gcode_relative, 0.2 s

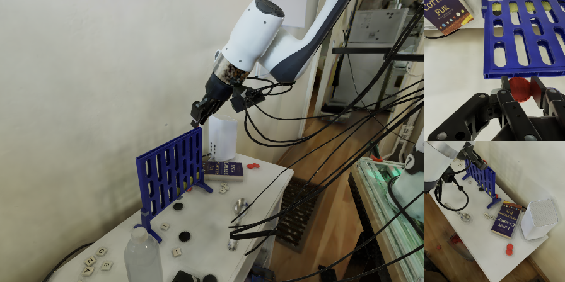R 584 2 282, 53 -12 -84, 23 97 1, 31. Camera 326 569 503, 32 -85 -42, -93 -36 1

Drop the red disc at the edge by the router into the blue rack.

G91 G1 X0.2 Y0.3 Z-0.4 A0.0 B0.1 C0.2 S0.0
